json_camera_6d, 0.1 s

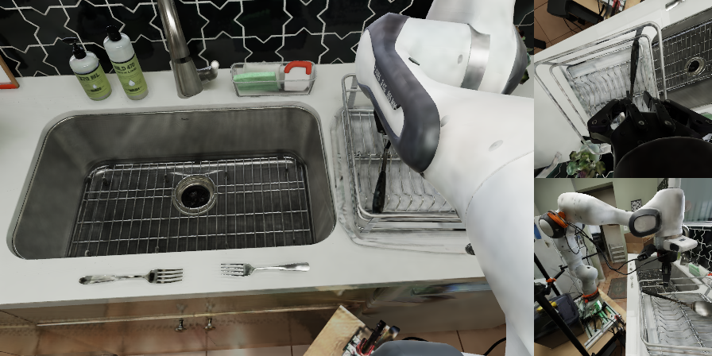R 255 -65 716, 0 52 86, -95 -26 16, 36. Camera 995, -1 -53 -85
{"arm": {"position": [0.255, -0.065, 0.716], "rotation": [-0.311, 0.813, -0.492, -0.950, -0.265, 0.164], "gripper": 0.036}}

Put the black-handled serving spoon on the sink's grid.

{"arm": {"position": [0.254, -0.063, 0.717], "rotation": [-0.311, 0.809, -0.498, -0.950, -0.262, 0.168], "gripper": 0.035}}
